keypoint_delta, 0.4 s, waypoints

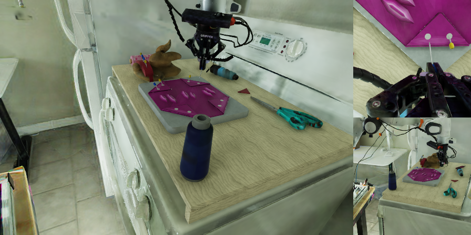R 101 216 693, -2 100 3, -93 -3 37, 6. Camera 348, 2 53 85, 100 -5 0

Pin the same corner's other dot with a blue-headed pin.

R500507496495499501506500497
